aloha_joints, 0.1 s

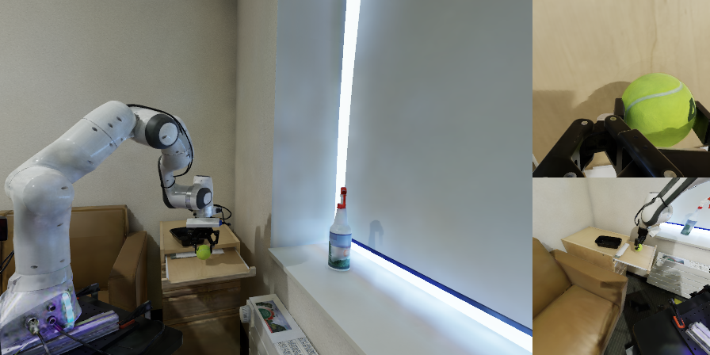R joints -16 47 19 -102 -22 148 -17, 656 36 27, 3 3 -100, -52 86 1, 64. Camera -388 -814 520, 88 46 -12, 46 -89 1
[-0.271, 0.818, 0.327, -1.782, -0.378, 2.586, -0.299, 0.73]

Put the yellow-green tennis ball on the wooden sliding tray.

[-0.264, 0.845, 0.303, -1.796, -0.401, 2.656, -0.290, 0.27]
